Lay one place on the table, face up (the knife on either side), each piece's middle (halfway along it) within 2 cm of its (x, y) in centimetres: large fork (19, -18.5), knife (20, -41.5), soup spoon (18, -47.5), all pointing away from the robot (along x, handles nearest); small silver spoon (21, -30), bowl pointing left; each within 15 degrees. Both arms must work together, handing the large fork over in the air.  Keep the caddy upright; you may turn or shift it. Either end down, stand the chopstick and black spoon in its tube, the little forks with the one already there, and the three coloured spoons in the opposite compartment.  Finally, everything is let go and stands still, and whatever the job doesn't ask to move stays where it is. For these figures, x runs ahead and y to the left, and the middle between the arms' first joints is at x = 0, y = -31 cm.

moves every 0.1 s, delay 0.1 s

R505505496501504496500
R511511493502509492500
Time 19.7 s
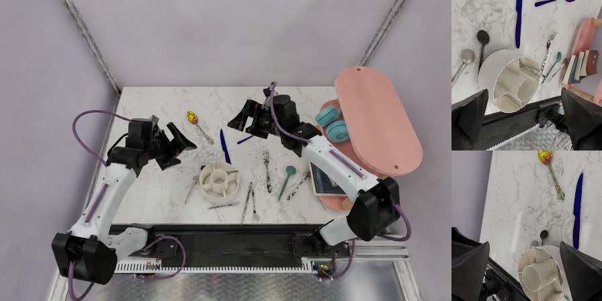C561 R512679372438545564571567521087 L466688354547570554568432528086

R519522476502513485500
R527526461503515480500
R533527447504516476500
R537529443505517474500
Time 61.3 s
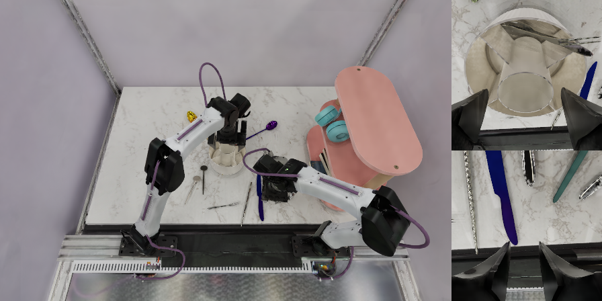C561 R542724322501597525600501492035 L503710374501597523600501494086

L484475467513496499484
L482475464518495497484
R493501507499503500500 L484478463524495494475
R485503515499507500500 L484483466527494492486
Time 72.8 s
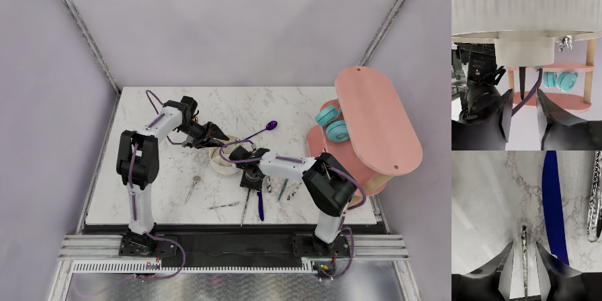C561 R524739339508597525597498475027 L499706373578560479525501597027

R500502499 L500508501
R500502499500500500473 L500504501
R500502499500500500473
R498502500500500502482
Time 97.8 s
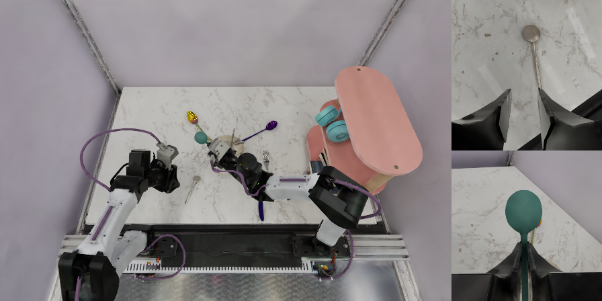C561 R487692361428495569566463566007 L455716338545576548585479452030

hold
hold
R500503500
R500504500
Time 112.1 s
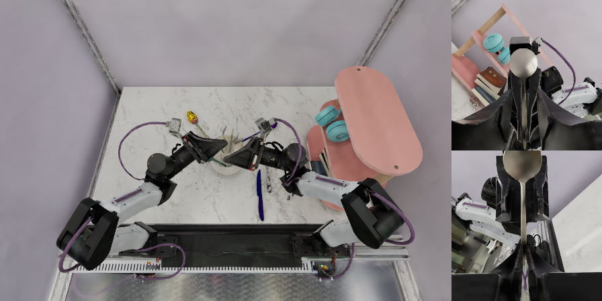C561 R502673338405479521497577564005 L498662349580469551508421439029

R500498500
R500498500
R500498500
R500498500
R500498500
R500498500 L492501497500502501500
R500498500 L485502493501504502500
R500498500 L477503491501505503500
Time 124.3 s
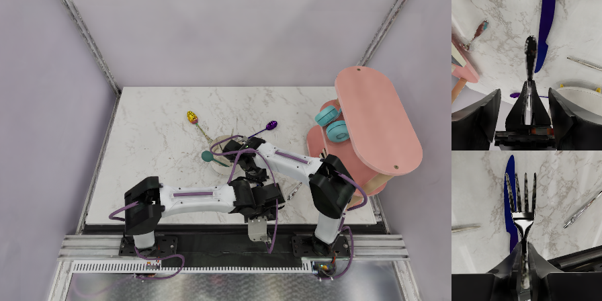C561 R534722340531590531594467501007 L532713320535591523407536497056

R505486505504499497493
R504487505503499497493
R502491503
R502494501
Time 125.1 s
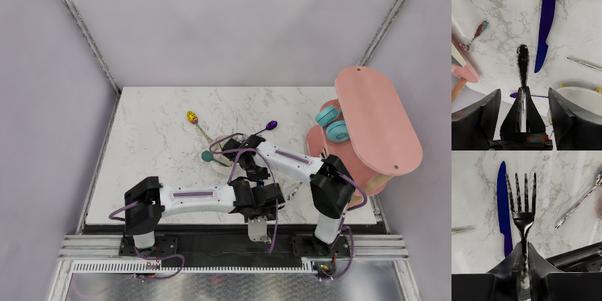C561 R535719341535588534593463500007 L532713320535591523407536497056

hold
L503506499499500501500
L507512499498500503500
L509518498498500504500
L509522498497499504500
L505521498498499503500
L505516499
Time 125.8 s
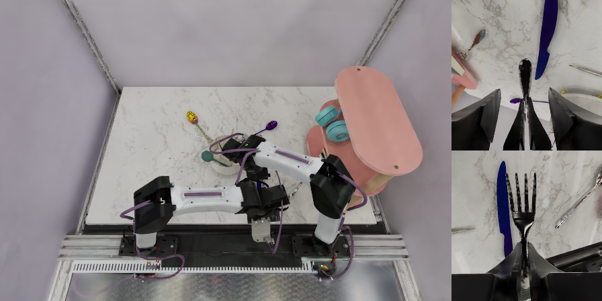C561 R535719341535588534593463501007 L535718320531592522405532497056

L505511500
L506509500
L505506500
L503505500
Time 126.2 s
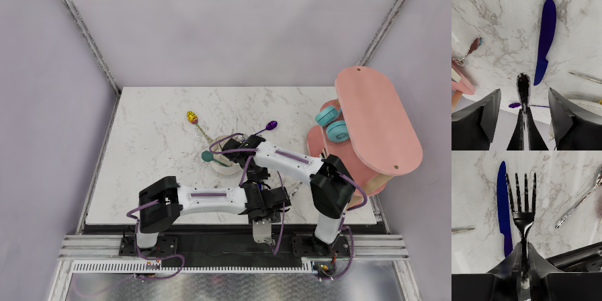C561 R535719341535588534593463501007 L536721320530593522405531497056

L501504500
L501504499
L500504499
L500504499
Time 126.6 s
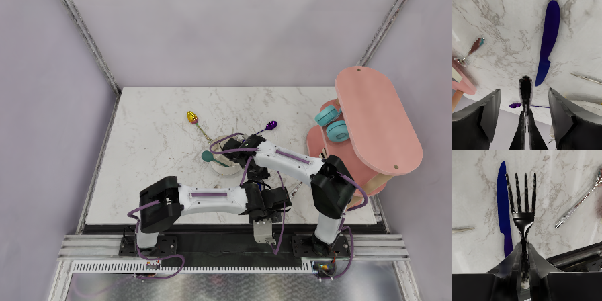C561 R535719341534588534593463501007 L537721320531592522405532497056

L498504499499499500460
L497505499499500501460
L497505499499500502460
L498504499499501501481
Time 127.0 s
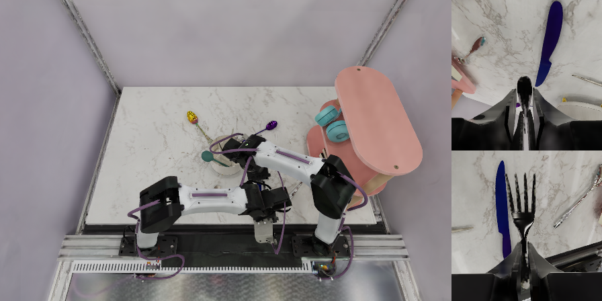C561 R536718341535587534593462501007 L537722320531592523406533495017

L499502499499501501485
L499502499499501501485
L499502499499501501486
L499502499
L499502499
L499502499
L499502499
L499502499
L499502499
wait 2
R500500499500501501526
R500500499500501501526
R500500499500500500523
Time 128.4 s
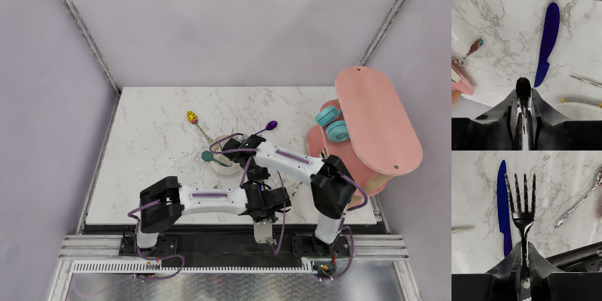C561 R535719341534588533593464501020 L536723320530593521405532495015

L500496503
R503500500 L500492504503499499490
R503501501 L499492504503499499490
R503501501 L499492504503499499490
R503500501 L499492505503498499490
R503501501 L500493504503499499490
R504492496499499496500 L500493503
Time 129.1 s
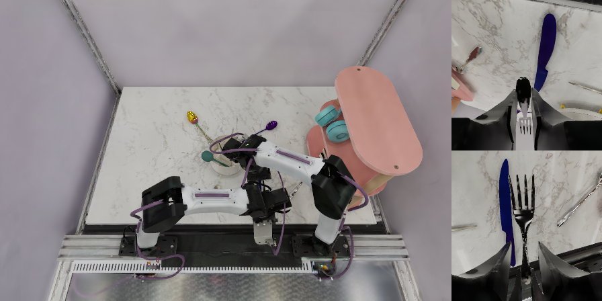C561 R535718340533588533594465501032 L536724319530594519405531496015

R506483492497499494500 L500494502
R495472496500502498500 L500494501
R485465500503505501500 L500495501
R496480503511515507500 L497503494
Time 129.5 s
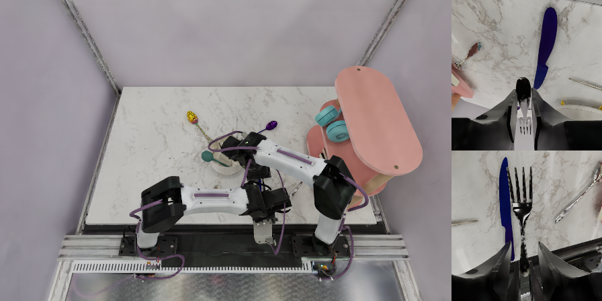C561 R533713340532588534594466501032 L536723320530593521405531496015

R512500503516524510500 L493512488499499501490
R538522498518530510500 L476518471499498504490
R548527500522533512500 L464518456498497505490
R552530504524534513500 L447513448499498507490
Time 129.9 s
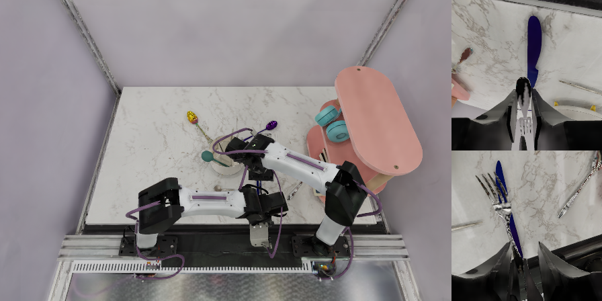C561 R537712338532587538594473480032 L531726316526594521404527496015

R551532506525533513500 L438506449499499507490
R547533505522528510500 L427503466499498509490
R545532504520524508500 L417505479499497512490
R537529504517520505500 L415509500499499514490
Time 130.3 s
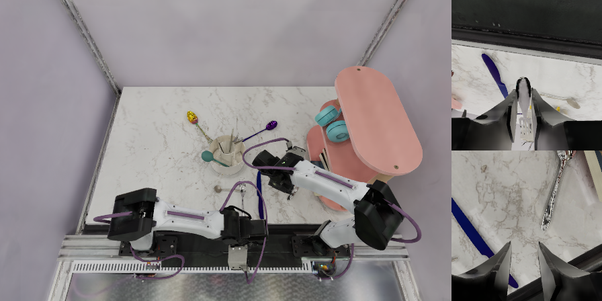C561 R555722335536582544586489449032 L513727300521596520402522500015

R533527502514517503500 L416511513499503515490
R524523501509512501500 L425513527498504515490
R518521500505508499500 L432514536497505515490
R511514501503505499500 L452521532497502511490
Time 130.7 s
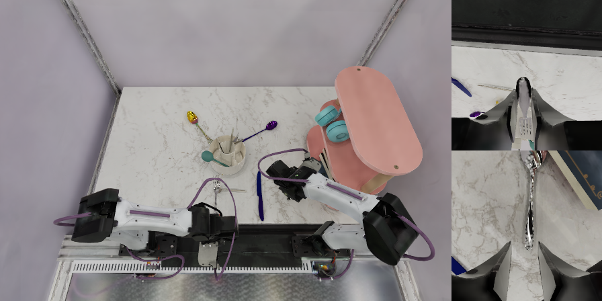C561 R565730334540579546577498437032 L488727305512597521401513498015

R507509502502503498500 L468528523496501508490
R505506502502503498500 L484533508496502506490
R506505501501503498500 L494533501495502504490
R506505500500502498500 L499530497496502503490
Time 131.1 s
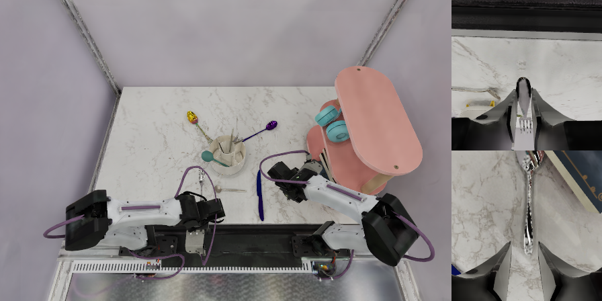C561 R565731335540578547576500435032 L477733313504598521400505496015

R506506500500502497500 L499527496496502503490
R506505499500502497500 L500520496496501502490
R505505499 L500514496496501501490
R503503499 L500510497496500501490
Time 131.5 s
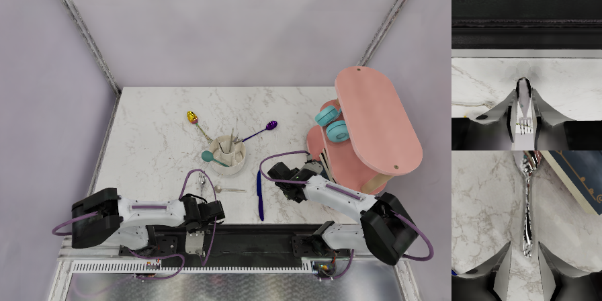C561 R566732335542578547575500434032 L477738313503598520400504498015

L499510496496500502490
L498510496496500502490
L497510496496500502490
L497509496496500502490
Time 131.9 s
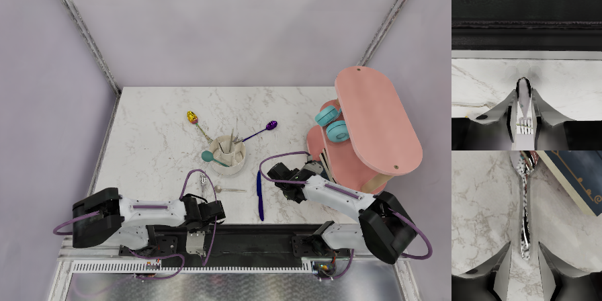C561 R567733335543577547575499433032 L477738313504598519400504498015

L498506497497500502490
L499502498
hold
hold
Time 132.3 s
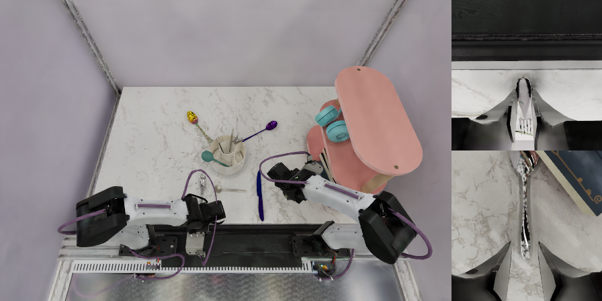C561 R567733335543577547575499433032 L476740312502599516400502498015

hold
hold
hold
L501499501
L502499501
L502498501
L502499501
L502499501
L502499501
L501499501
L501499501
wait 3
L501499501501500500516
L501499501501500500516
L501499501501500500515
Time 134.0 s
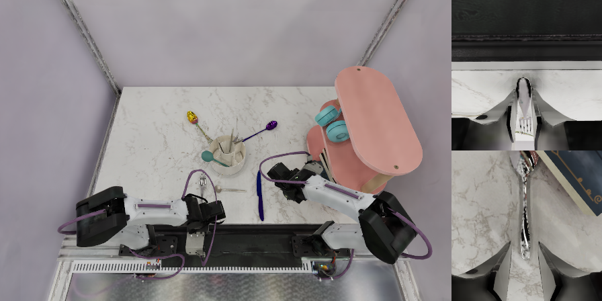C561 R567733335543577547575499433032 L476740312502599516400502498022

hold
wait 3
L494492497499500503500
L487484495498500506500
L487472496498500505500
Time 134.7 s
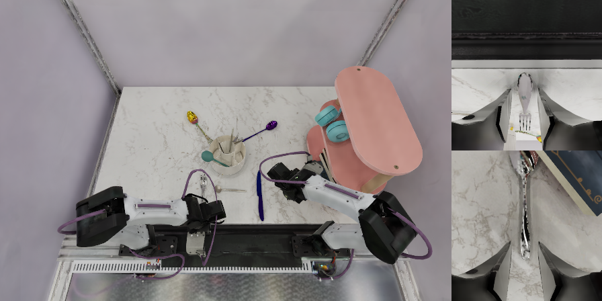C561 R567733335543577547575499433032 L477739312502599516400502498030

L486464495498500505500
L495464491492491499500
L503468487485483494500
L507477486478474491500
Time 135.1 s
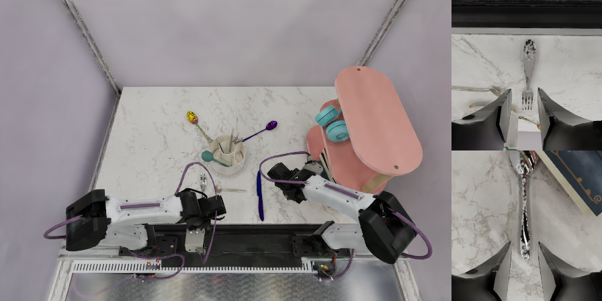C561 R567733335543577547575498433032 L479728313505599516400506496030

L508484484472468489500
L509489483469466489500
L510491481468466489500
L512491481467466489500
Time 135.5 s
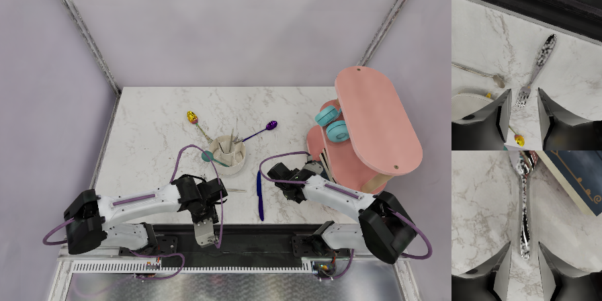C561 R567733335543577547575498433032 L483720313516599501407516466030

L513489481467466489500
L515487482466466489500
L517485483466467488500
L518484483465467488500
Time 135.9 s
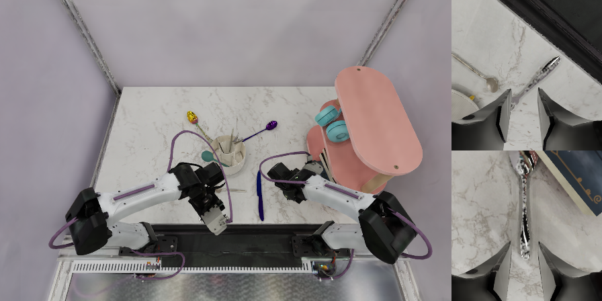C561 R567733335543577547575498433032 L487717313531594485426514435030

L519482484465467487500
L521480487465467486500
L525478491466467485500
L528474497467467483500
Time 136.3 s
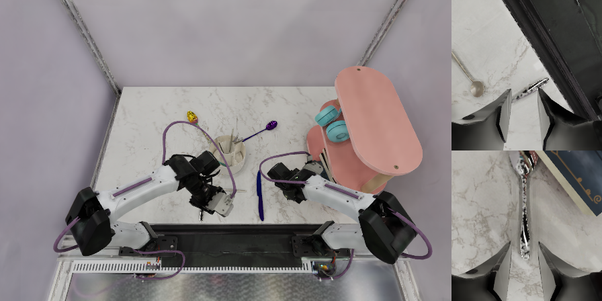C561 R567733335543577547575498433032 L490712312546585474452499412030

L530472500467468481500
L528470502467468481500
L526469501467469481500
L522470502466470482500
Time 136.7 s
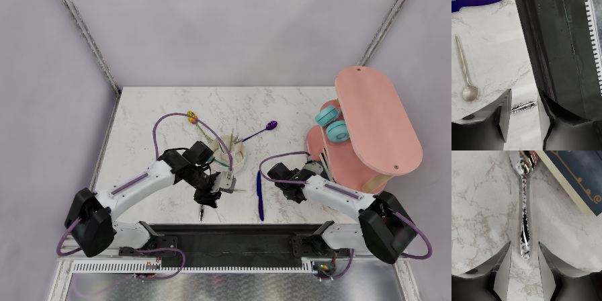C561 R567733335543577547575498433032 L495706315566571474483480403030

L518470503466470482500
L516469507466471482500
L515468509466472482500
L514465509466474481500
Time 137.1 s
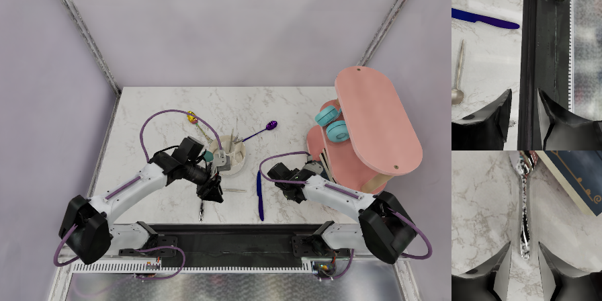C561 R567733335543577547575498433032 L499700319582555482511456411030

L512463509466476481500
L509463508466477481500
L507462508467479481500
L505463508467479481500
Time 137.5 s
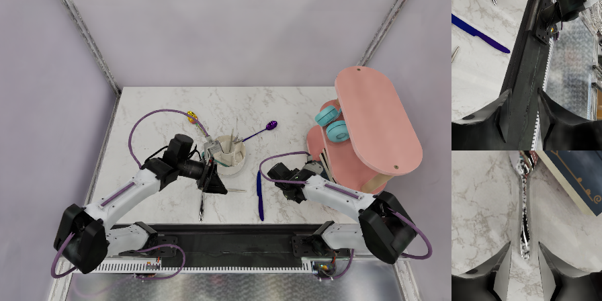C561 R567733335543577547575498433032 L501693324592540494526430434030

L503464509467479481500
L502466513467477481500
L501468518467475482500
L499471523468474482500
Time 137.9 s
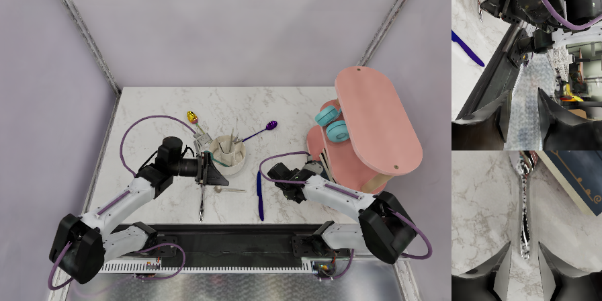C561 R567733335543577547575498433032 L501685328596526506526410465030

L498474526468473482500
L496479523470476483500
L496482520473479484500
L495485515479484486500
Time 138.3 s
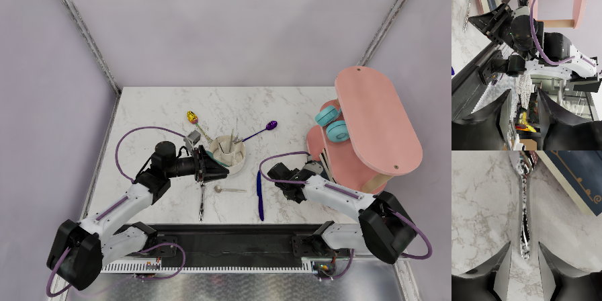C561 R567733335543577547575498433032 L500681334596518523518402501030

L495487512484487487500
L496490510491490490500
L496492508496492492500
L497494506499495494500
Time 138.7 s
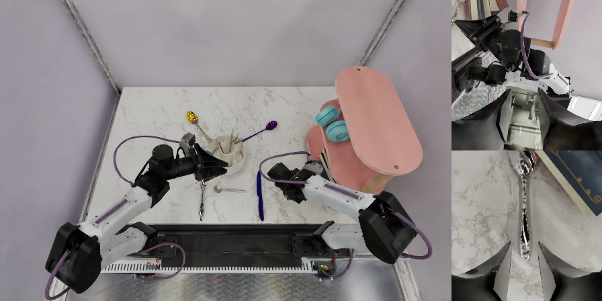C561 R567733335543577547575498433032 L499678337594514532508402519030

L497495503501497496500
L498497501502498497500
L498498500502498497500
L498498500502499497500
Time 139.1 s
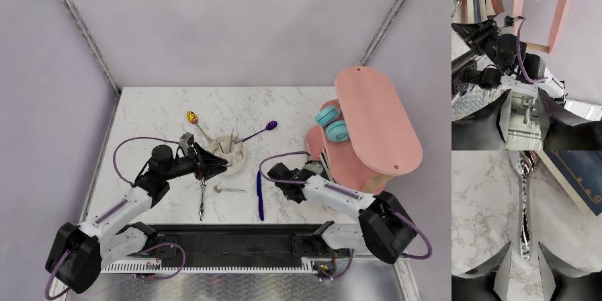C561 R567733335543577547575498433032 L499677338593513535506402521030

L498498499502499497500
L498498499502500498500
L498497500
L499497500
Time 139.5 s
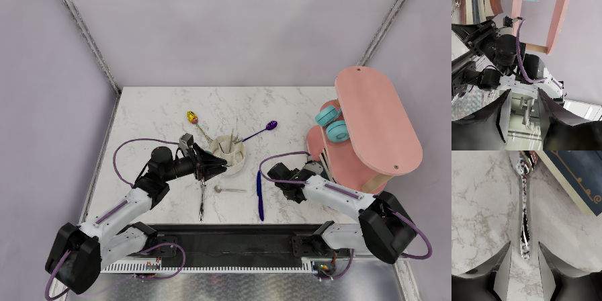C561 R567733335543577547575498433032 L498677338593511536504402520030

hold
hold
hold
L500502499
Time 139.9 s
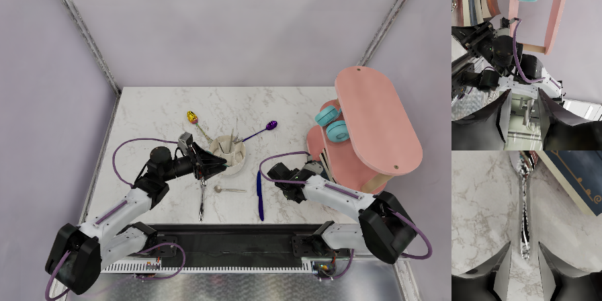C561 R567733335543577547575499433032 L498677338593510536503402519030

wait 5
R501506501 L509499500500498499518
R501512503500501501500 L518498502500496498518
R501515502 L523497499500497497513
R502517500 L525498497499499497500
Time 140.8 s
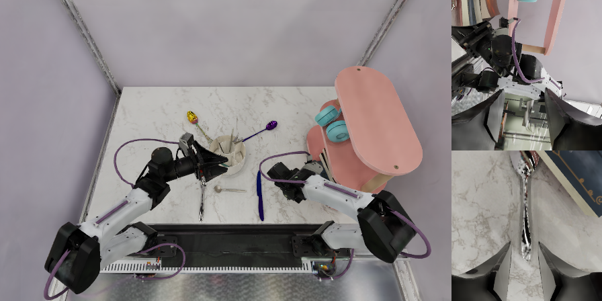C561 R567733335543577547574499433032 L500677338593510536503402519047

R503516497 L516496500500498497500
R503515496 L509494503501498498500
R503513497 L504494504501497498500
R503513497 L503494504501498499500
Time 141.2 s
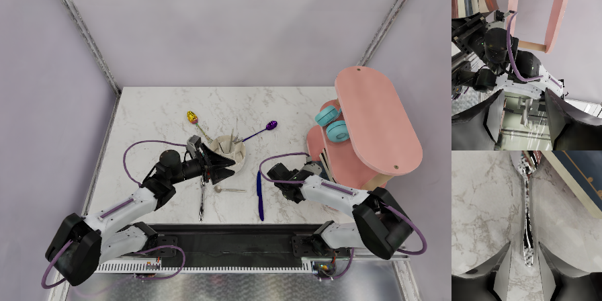C561 R567736336543577547574500432032 L505677336593509535502402520047

R503512497 L504495504
R503512496 L504495503
R503510496 L504495503
R504508495 L503494502
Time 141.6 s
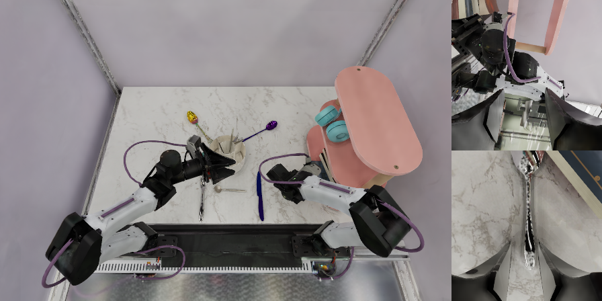C561 R566738336543577547573500432032 L505678337593509536502402521047

R504507495 L502493502
R504507495 L501493501
R504507495 L501493500
R504505496 L500496500
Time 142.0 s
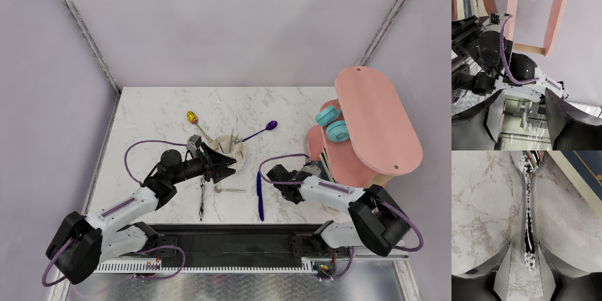C561 R567739336543577547574500432032 L506677337593509537501402520047

R503504496499499499467
R503504496499500499467
R501504498499501500478
R499504499500501501488
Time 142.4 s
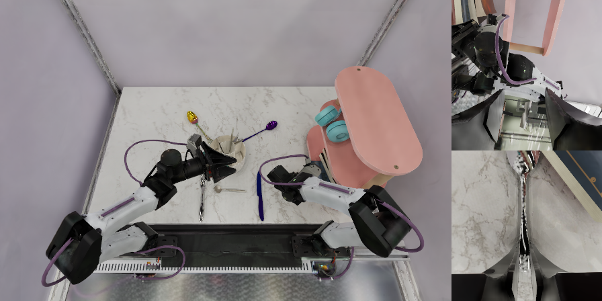C561 R568739335544577547575498434012 L506676337593508537501402520047

R499504499500501501488
R499504499500501501488
R495503494500503502490
R492502490500504502490
R489501485500504502490
R487500481499504501490
R489498477496502500490
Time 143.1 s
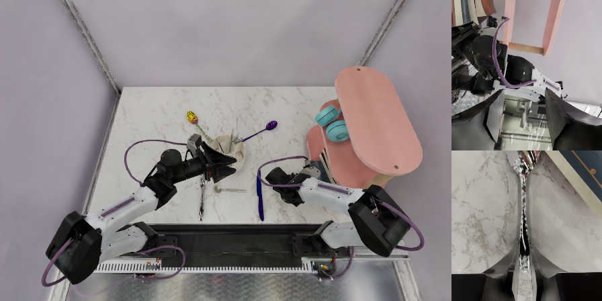C561 R566739334544576548574500433012 L506676337593508537501402520047

R492496475494501498490
R495487477494501498490
R497477481494501497490
R484463490499501507490
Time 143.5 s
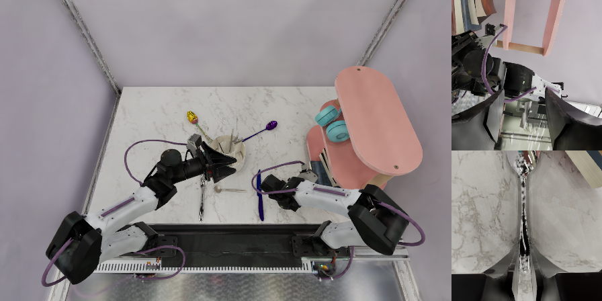C561 R564739328544577546575496434012 L506676337593508537501402520047

R470452498505499516490
R458448499508496528490
R453449497508493535490
R451450497508491539490
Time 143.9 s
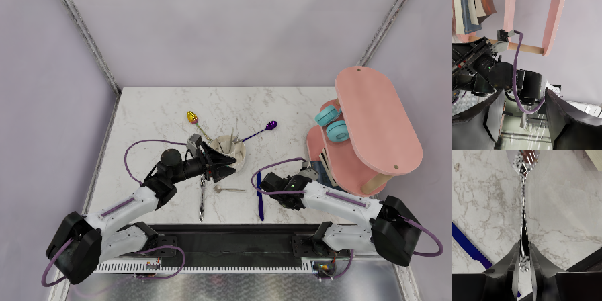C561 R556727327530581551576512436012 L506676337593508537501402519047

R447448500509488541490
R444445501510486541490
R443442502512484542490
R445440501513484542490
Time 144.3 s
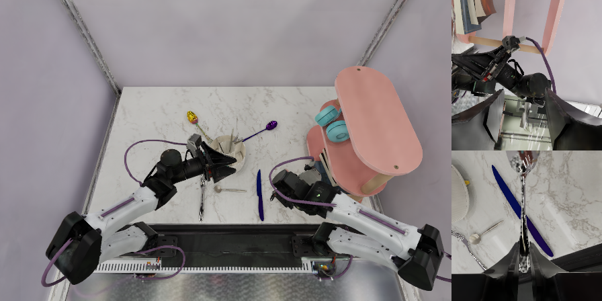C561 R544713326493581559570545446012 L506676337593508537501402519047

R447438500514484543490
R450436499514484543490
R451431498515483543490
R454427497517484544490
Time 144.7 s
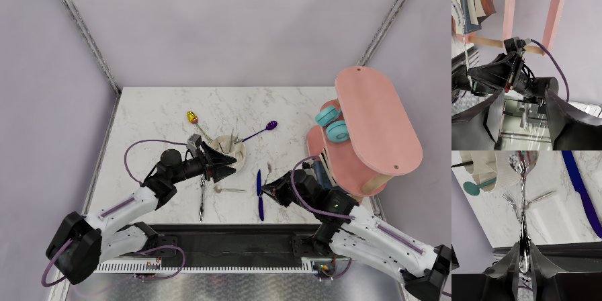C561 R533700325458565563554574460012 L506676337593508537501402519047

R457422496518484545490
R463425497516487542490
R469427499515489540490
R475435498512491535490
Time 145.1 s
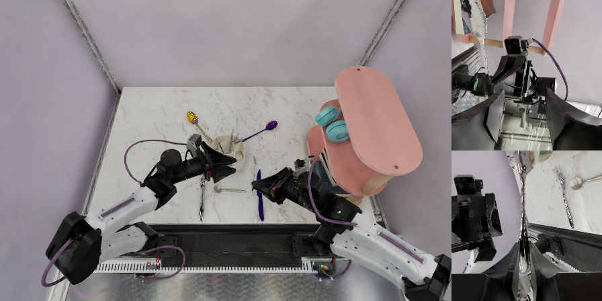C561 R524688324432539562529592474012 L506676337593508537501402519047

R480445496510492530490
R485457494506493523490
R489466494504494518490
R492472494503495513490
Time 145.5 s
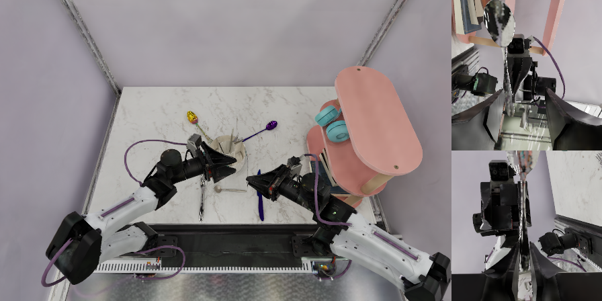C561 R520680324423522560511597480012 L506676337593508537501402519047

R494475495503496511490
R495476496504497509490
R496477496504497508490
R496478496504497508490
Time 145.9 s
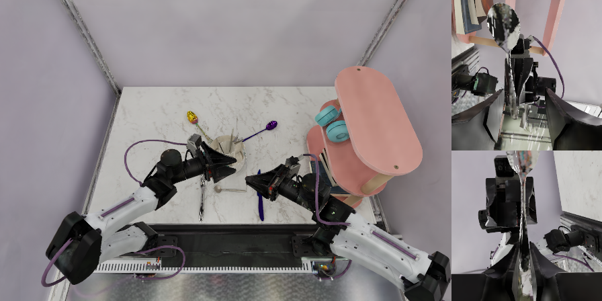C561 R519679323421519559508598479012 L506676337593508537501402520047

R496478496504497508490
R497480497503498507490
R498484497503498505490
R499489498502499503490
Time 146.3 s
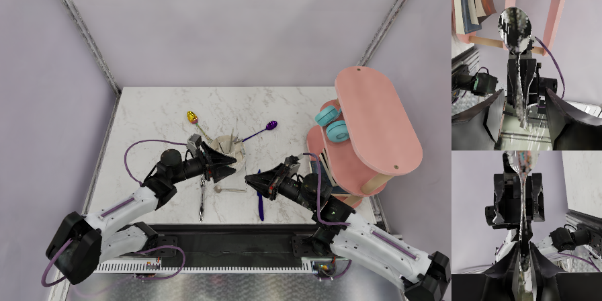C561 R518676323420514558504598481012 L506676337593508537501402520047

R499493499
R500495500
R500496501
R500497500
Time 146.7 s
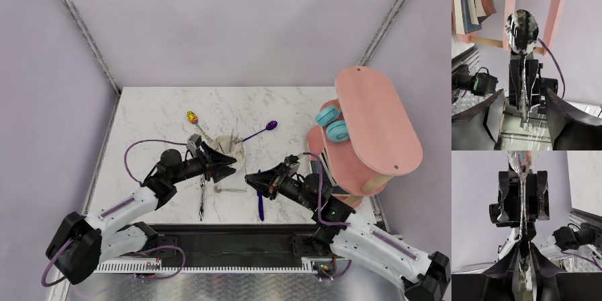C561 R518675323419512558502598482012 L506676337593508537501402520047

R500497500
R500497500
R500498501
hold
hold
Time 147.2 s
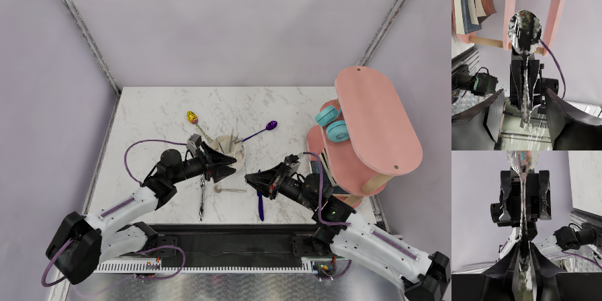C561 R518674323419512558502598483012 L506676337593508537501402520047

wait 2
L507500500
L514499501501499500500
L519499501
L523498503
